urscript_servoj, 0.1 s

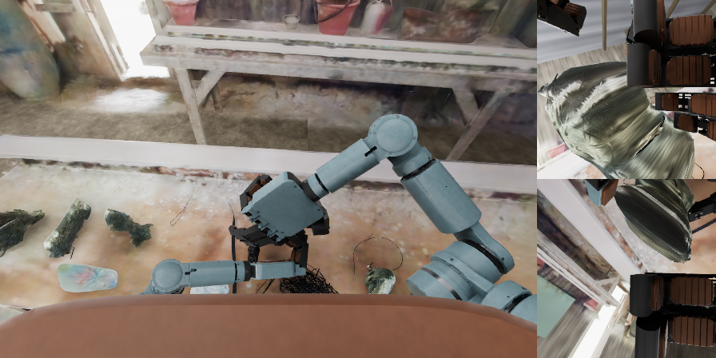R joints 150 -109 58 58 -115 88 -121, 387 -22 205, 90 -2 -44, 11 -95 27, 143, tips -79 -43 124, -125 -203 93, -100 -216 88, -14 -82 62, 6 -92 53. L joints -89 -94 -61 78 -71 -48 23, 376 -35 104, 96 1 28, 1 -100 2, 81, tips -106 54 119, -87 149 115, -49 124 107, -12 82 60, 8 91 52. Torso joints 171. Base. Head 0 50. Camera 59 -1 679, 64 0 -77, 0 -100 0
servoj([2.6216, -1.8939, 1.0094, 1.0164, -2.0029, 1.5368, -2.1146]) # right
rq_move(3) # right
set_thumb([-0.079, -0.043, 0.124]) # right
set_index([-0.125, -0.203, 0.093]) # right
set_middle([-0.100, -0.216, 0.088]) # right
set_ring([-0.014, -0.082, 0.062]) # right
set_little([0.006, -0.092, 0.053]) # right
servoj([-1.5621, -1.6432, -1.0615, 1.3681, -1.2410, -0.8464, 0.3956]) # left
rq_move(115) # left
set_thumb([-0.106, 0.054, 0.119]) # left
set_index([-0.087, 0.149, 0.115]) # left
set_middle([-0.049, 0.124, 0.107]) # left
set_ring([-0.012, 0.082, 0.060]) # left
set_little([0.008, 0.091, 0.052]) # left
set_torso([0.171])
set_base([0.000, 0.000, 0.0000])
set_head([-0.0001, 0.8724])

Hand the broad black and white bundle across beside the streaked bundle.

servoj([2.6216, -1.8957, 1.0091, 1.0084, -2.0036, 1.5330, -2.1203]) # right
rq_move(0) # right
set_thumb([-0.078, -0.043, 0.123]) # right
set_index([-0.124, -0.202, 0.093]) # right
set_little([0.005, -0.092, 0.053]) # right
rq_move(197) # left
set_thumb([-0.107, 0.054, 0.119]) # left
set_base([0.000, 0.000, 0.0005])
